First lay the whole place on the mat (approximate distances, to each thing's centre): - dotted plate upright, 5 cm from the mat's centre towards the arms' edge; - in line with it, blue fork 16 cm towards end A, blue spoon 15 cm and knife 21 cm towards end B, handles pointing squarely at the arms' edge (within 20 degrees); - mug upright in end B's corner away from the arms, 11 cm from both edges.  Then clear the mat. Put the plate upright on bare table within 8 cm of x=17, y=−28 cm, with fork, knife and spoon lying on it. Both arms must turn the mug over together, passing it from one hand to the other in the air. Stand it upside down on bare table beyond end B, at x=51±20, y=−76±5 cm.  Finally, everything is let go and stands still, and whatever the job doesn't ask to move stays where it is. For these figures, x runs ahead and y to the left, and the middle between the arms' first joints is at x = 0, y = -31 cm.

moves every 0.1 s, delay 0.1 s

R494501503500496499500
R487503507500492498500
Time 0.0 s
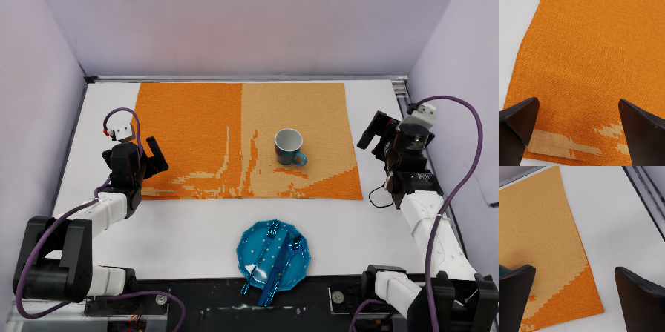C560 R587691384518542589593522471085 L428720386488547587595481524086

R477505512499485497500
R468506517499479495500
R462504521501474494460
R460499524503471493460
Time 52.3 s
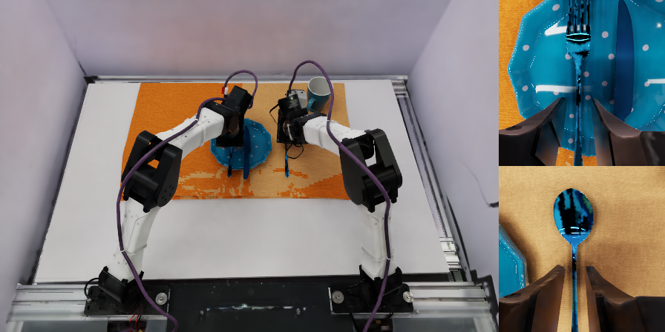C560 R531737417497579562600506498021 L488736408501588547600500497027

R498455504506500502500 L499504499
R498459504506500503500
R499462504506500502500 L499500502
R499464504506500502500
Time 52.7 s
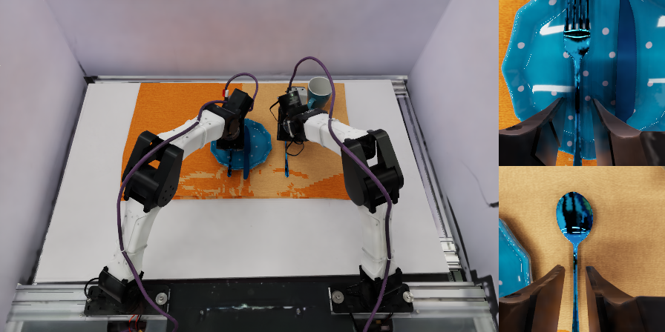C560 R531735417497579562600506498021 L488737408501588547600500497027

R498465504506500503500
R498465505507500503500
R498464505507500503500
R498466505507500503500
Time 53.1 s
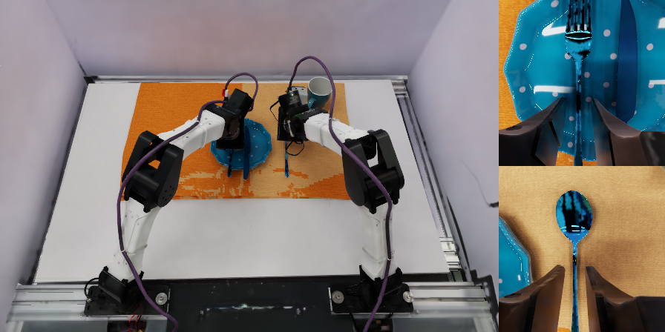C560 R531733417497578562600506498021 L488737408501588548600501497027

R498474505505500502500
R499488503
hold
R502509497
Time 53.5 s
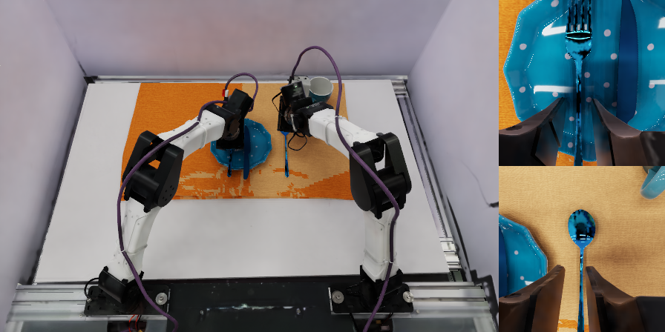C560 R530724419494574567600509499021 L488738408500588548600501497027

R502510497
R501509497
R501509498
R501509498
R501508498
R501508498
R501508498
R501508498
R501508498
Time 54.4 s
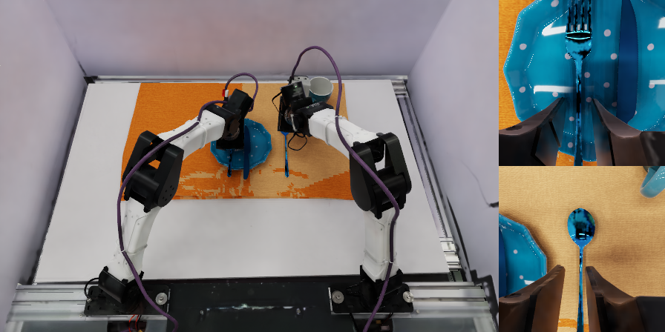C560 R531724419494574567600509499021 L488738408500588548600501497027

R501506499
R500503499
hold
hold
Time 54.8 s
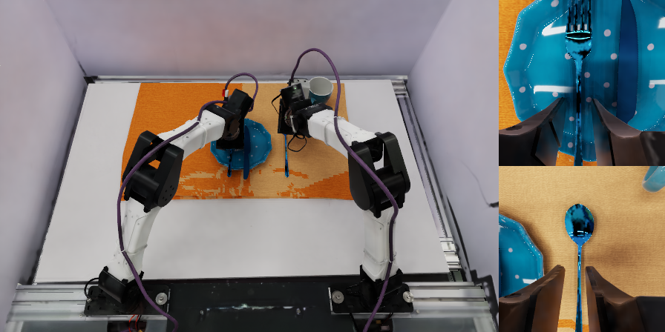C560 R531726418495575566600508499021 L488738408500588548600501497027

hold
L500499500500500500474
L500499500500499500474
L500499500500499500484
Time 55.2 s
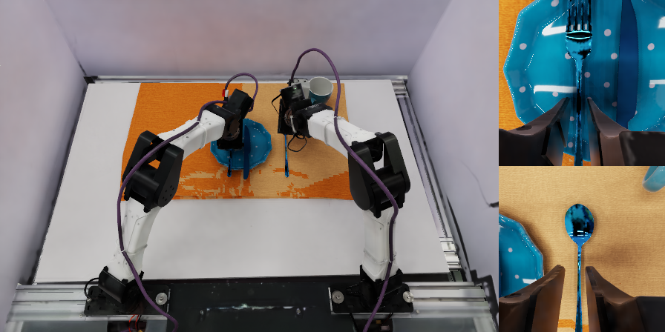C560 R531726418495575566600508499021 L488738408500588548600501497011

hold
hold
hold
hold
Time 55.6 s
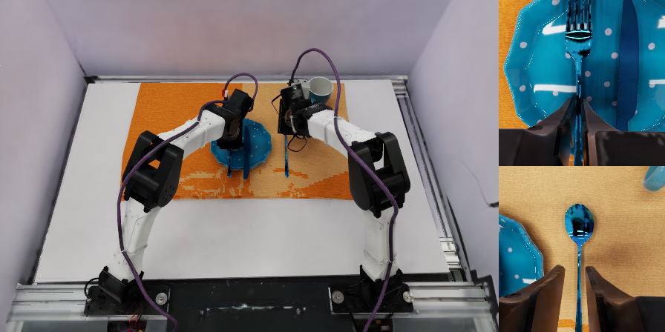C560 R531726418495575566600508499021 L488738408500588547600501498005

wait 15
L500491500
L500483500
L499469500
L497458499
L496461497
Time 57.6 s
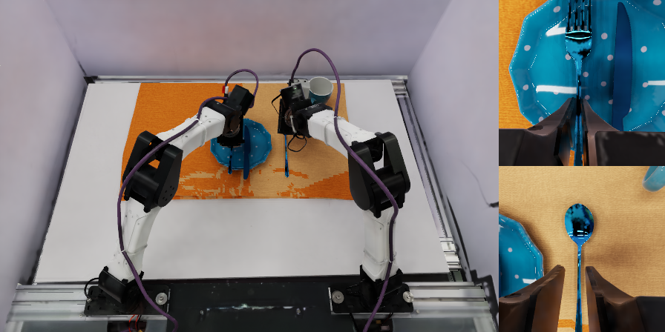C560 R531726418495575566600508499021 L488732409500588548600501498005

L481466498501500501497
L466472498501499501497
L455473500503499501497
L446475504505499501497
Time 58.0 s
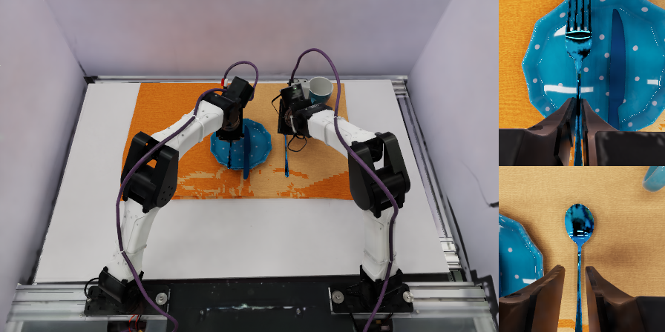C560 R531726418495575566600508499021 L485727409499588548600502499005

L444479508506499500497
L448485511508501499497
L465489510507502498497
R494498497 L468495509507503498497
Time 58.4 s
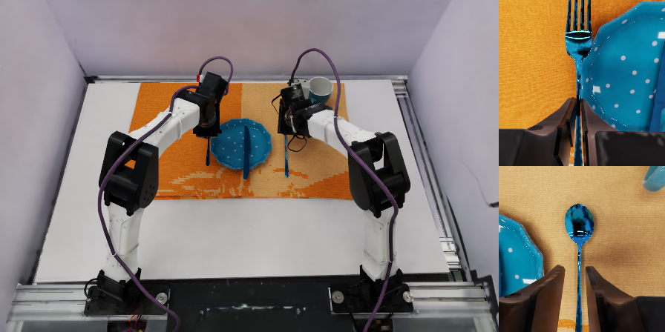C560 R531726418495575566600508499021 L467725410494587550600504504005

R488497494499501499500 L469498511508503497497
R484496491 L465501510509503497497
R472493485497501498512 L472506510508503497497
R463490480495501498512 L481509511509503497497
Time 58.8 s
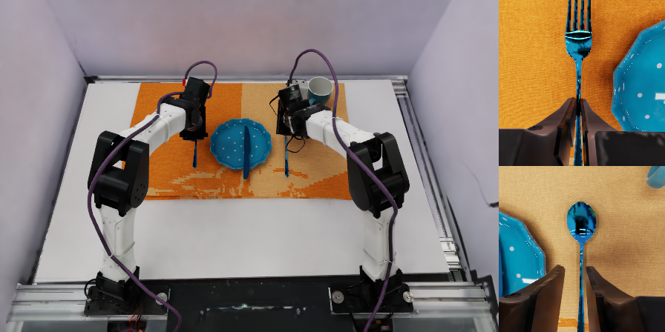C560 R529726417496575565600507498023 L459730411494586551600504505005

R462488480495501498509 L494510510508504497497
R462492478494502497500 L500509507507505497497
R466501475492503495500 L501508506506504497497
R467506473490504493500 L500510505504504498497
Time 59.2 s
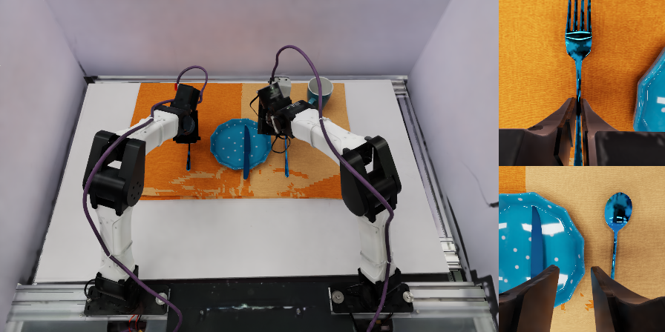C560 R514718412494576565600507501033 L455735413495583555600503506005

R478510478491503494500 L500508503503504498497
R481512479491504494500 L500509501502504498497
R486513480492504494500 L499511499501503499497
R484510483493504494500 L499513498500503499497
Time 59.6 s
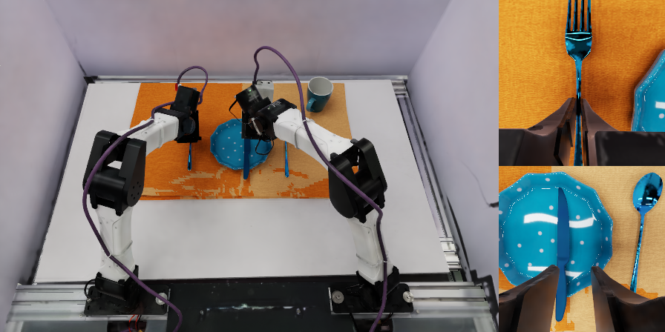C560 R506718407496578562600505500033 L455735414496582557600502505005

R483511482493503494500 L499512498500503499497
R486511483494502495500 L498512498
R493515487495502495500 L498512497499503499497
R499518490495503495500 L498511497499503499497
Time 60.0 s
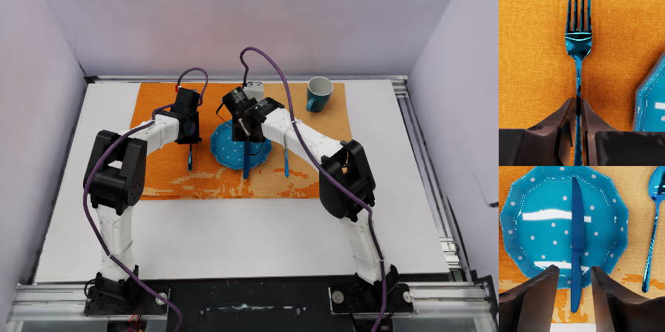C560 R500718403497580560600504500033 L455736414496581558600501505005

R500520494496503495500 L498511497499503499497
R499521494496502495500 L498510497499503499497
R497520494496501496500 L498511497499503499497
R496519494497501496500 L498511497499503499497
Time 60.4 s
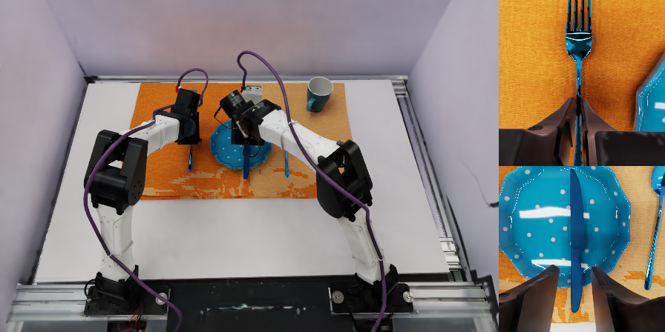C560 R500720402499581558600502498033 L456737414496581558600501505005

R496516494497501497500 L499511496499503500497
R497515495498501497500 L499510496499503500497
R499514496498501497500 L498509496499503500497
R499513496498501497500 L497509496
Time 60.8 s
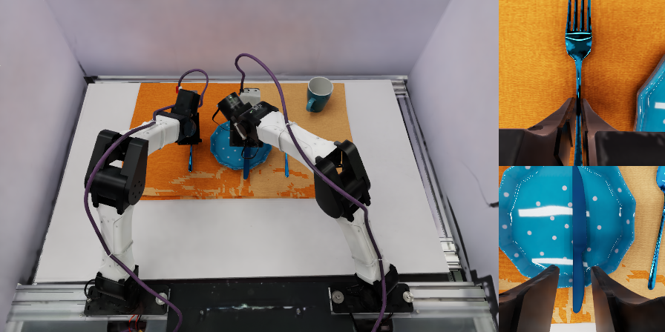C560 R499722401499582558600502499033 L456738414496581558600501505005

R500513497498501497500 L497508497
R500513497498501497500 L498507497
R500512497498501497500 L499503499
R500508497
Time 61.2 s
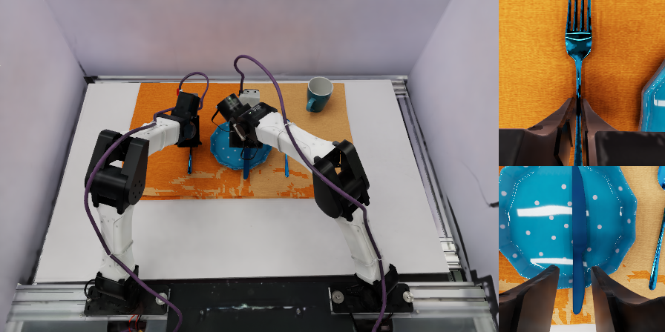C560 R499723401501582557600501498033 L455740413497582557600502503005

R500503498
R501498499
R501496500
R501496501
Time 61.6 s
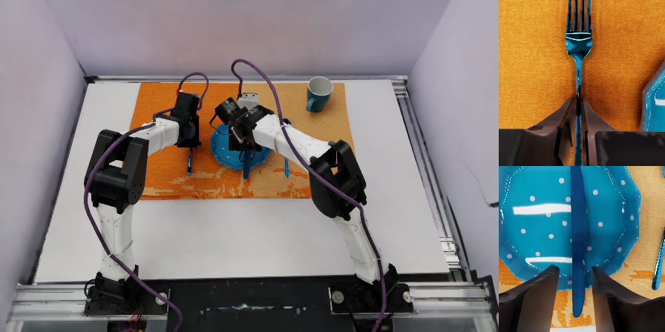C560 R499726400502583556600499498033 L455740414497582557600502502005

R500496501
R500497501
hold
hold
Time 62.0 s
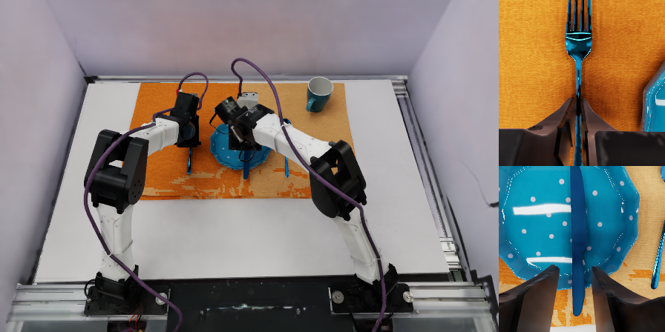C560 R499725400502583556600499497033 L455740414497582557600502502005

hold
R501509500 L501500499500500499518
R501520500 L501499500500500499518
R501527500 L500499500500500499516
R502531500
R500526502 L500492501
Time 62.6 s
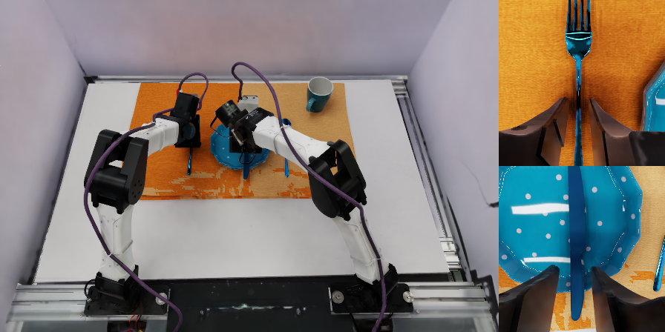C560 R499730400503583555600498497033 L455740413498582557600501502021

R499524503 L500485500
R500520503 L501477500
R501518501 L501470500
R501515501 L501465501
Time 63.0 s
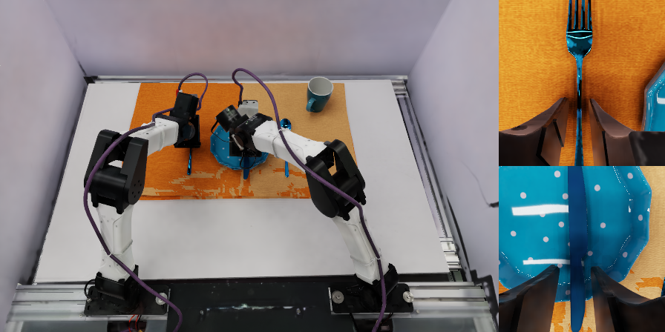C560 R499733400502583556600499497033 L455740412497583556600502502021

R501514501 L501462504
R502512501 L502463504
R502512500 L501467503
R503512499 L501471502
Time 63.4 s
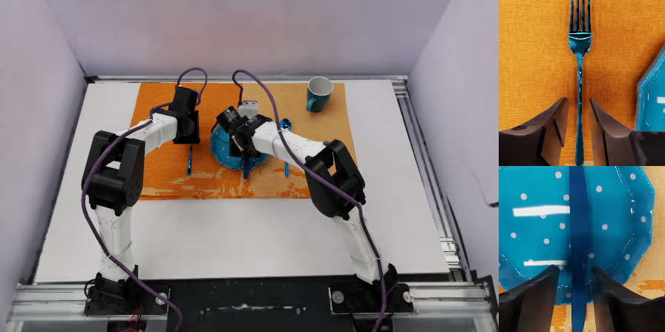C560 R498734400502582557600500497033 L455734413498583556600502502021

R503512499 L501472502
R503511499 L501471503
R502507500 L501471503
R501502501 L501473503503499499500
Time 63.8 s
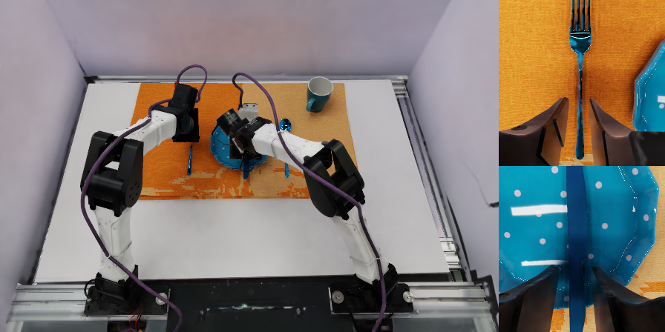C560 R499737400503583556600499497033 L455732413497583555600502502021

L501475503503499499500
L501478503
L501479503
L502479504503500499500
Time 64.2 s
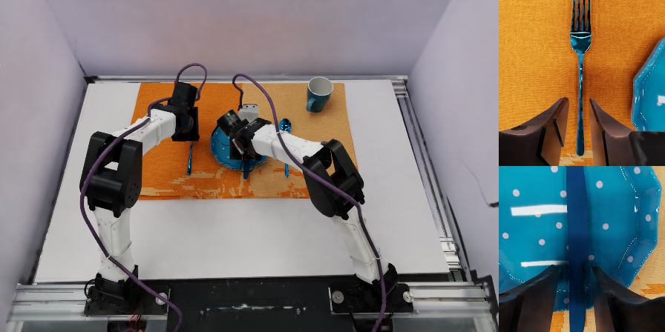C560 R499737400502583556600499497033 L455732413497584555600502502021

L502478504503500499500
L502480504503500499500
L501486502
L501495500
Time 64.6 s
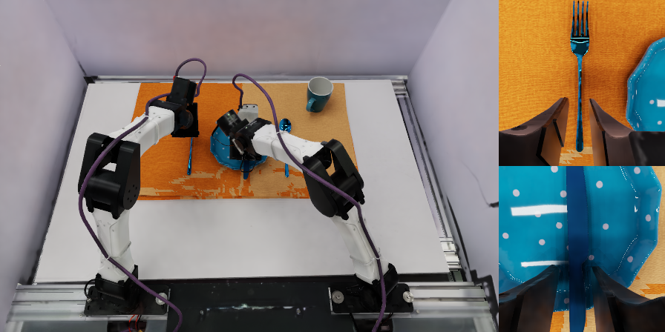C560 R499737400502583556600499497033 L455725414498581558600501502021

L500503498
L500506498
L500506499
L501505500
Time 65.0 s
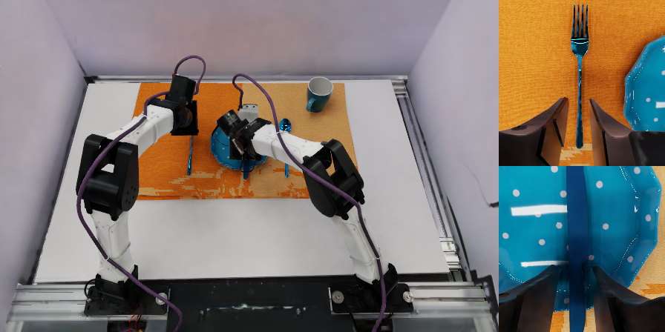C560 R499737400502583556600499497033 L455725414498582558600501502021

L500505500
L500505500
L501505500
L500505500
L500505500
L500505500
L500504500
L500504500
L500504500
L500503500
L500501500
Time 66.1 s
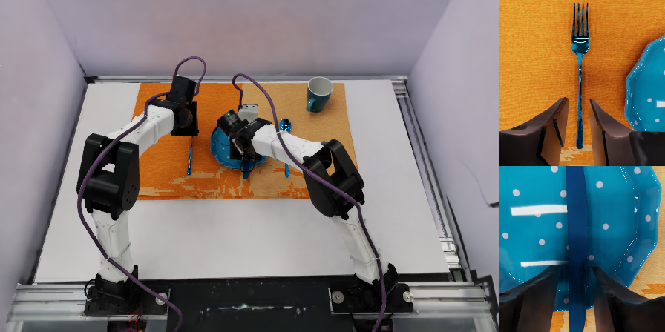C560 R499737400502583556600499498033 L455726414498582557600501502021

hold
hold
R499499500500501500466
R499499500500501500466
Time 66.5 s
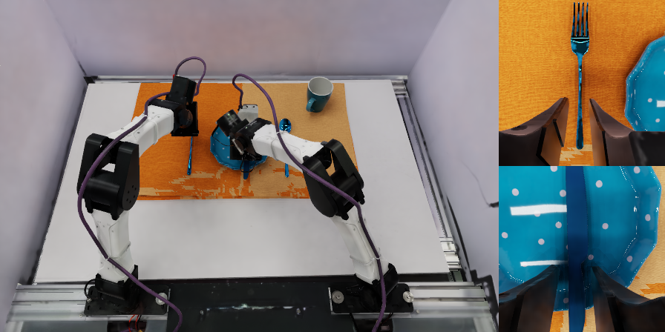C560 R499737400503583556600499498027 L455726414498582557600501502021

R499499501500501501478
R499499502501501501485
R498499502501501501485
R497499502501501501485
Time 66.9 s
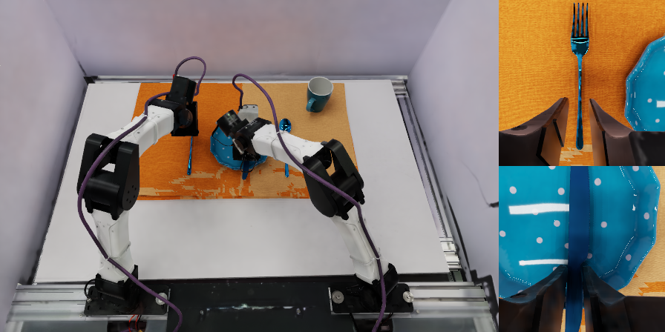C560 R499737399503583555600498498015 L455726414498582557600501502021

R498499502
R499499502
hold
hold
hold
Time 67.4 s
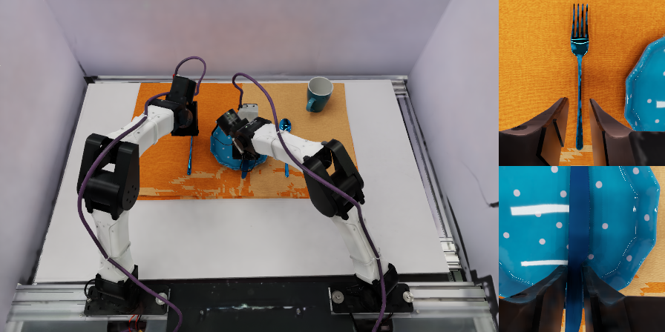C560 R499736400503583556600499497015 L455726414498582557600501502021

hold
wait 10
R501492500
R500483500
R502467500
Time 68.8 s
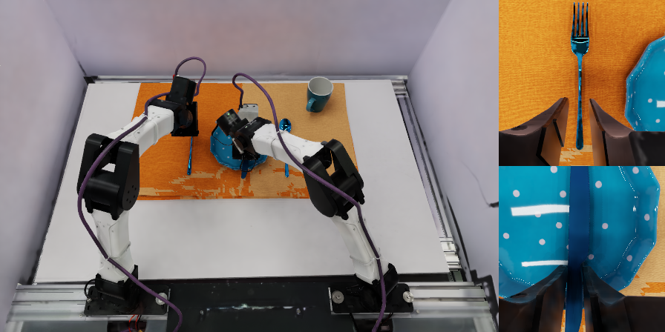C560 R499736400503583556600499497015 L455726414498582557600501502021

R504452500
R520456500500500499490
R535462499501499499490
R548469499
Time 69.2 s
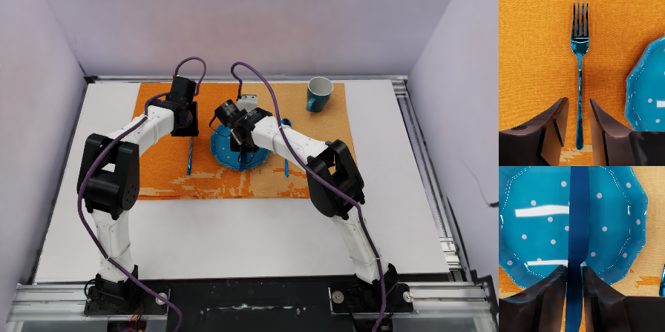C560 R499728401502582557600500496015 L455726414498582557600501502021

R555474501502498499490
R550477506505497502490
R545483505506495503490
R528486504505494503490
